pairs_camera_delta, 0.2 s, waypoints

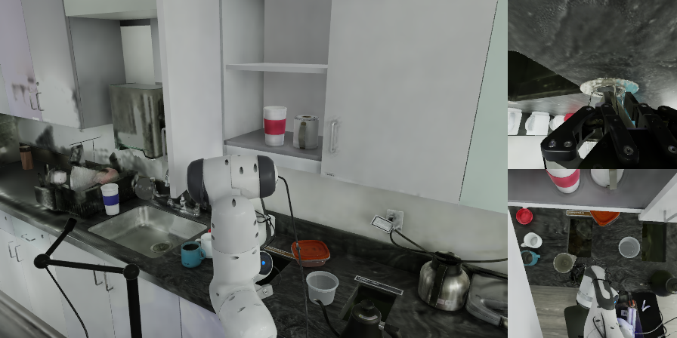R -87 430 1420, -33 42 85, -88 18 -43, 25. Camera 887, 0 -95 -31

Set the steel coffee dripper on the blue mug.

position x=-2 y=-2 z=+5 rotation rx=+0.3 ry=-0.5 rz=+0.3 grip=-25
